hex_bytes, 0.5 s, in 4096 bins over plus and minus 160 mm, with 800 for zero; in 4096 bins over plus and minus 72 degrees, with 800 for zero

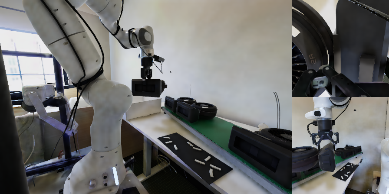R 7 67 795, 1 100 0, -38 0 -93, 78. Camera 381, 0 20 98, 100 -1 0

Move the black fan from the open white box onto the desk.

95282EA827FF8047AA459
